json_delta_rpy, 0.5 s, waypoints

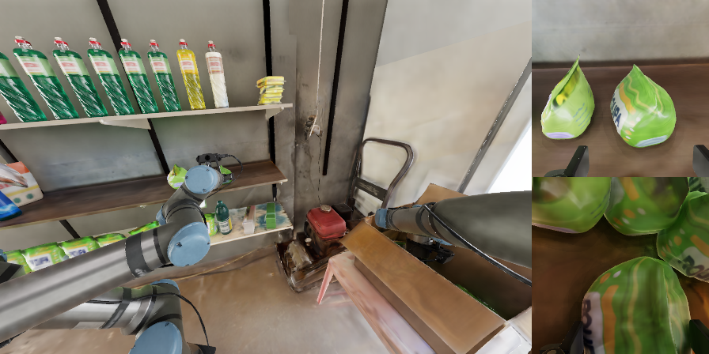R 358 -564 43, -38 8 -92, -46 85 26, 87. L 488 290 467, 87 29 -41, 32 -95 0, 87. Camera -101 -26 761, 89 14 -43, 12 -99 -7

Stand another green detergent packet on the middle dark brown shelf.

{"right": {"position": {"x": 0.2, "y": 0.0, "z": -5.6}, "grip": 1.00}, "left": {"position": {"x": 0.0, "y": 0.2, "z": 0.0}, "rotation": {"roll": 0.0, "pitch": -0.1, "yaw": 0.0}, "grip": 1.00}}
